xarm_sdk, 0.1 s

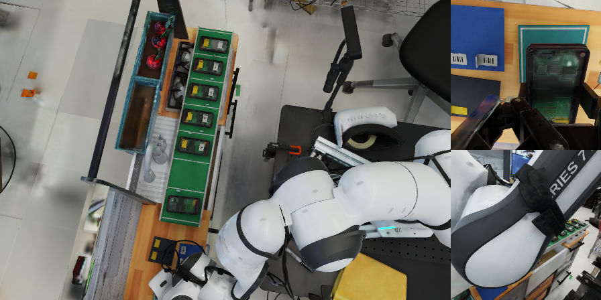R 586 383 62, 18 3 -98, -15 99 0, 59. Camera 455 201 1291, 5 -24 -97, -98 -19 0
arm.set_servo_cartesian([586.4, 383.4, 62.3, 179.9, 10.3, -171.7])
arm.set_gripper_position(566)

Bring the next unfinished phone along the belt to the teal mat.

arm.set_servo_cartesian([591.1, 389.0, 38.1, 180.0, 9.8, -172.4])
arm.set_gripper_position(179)
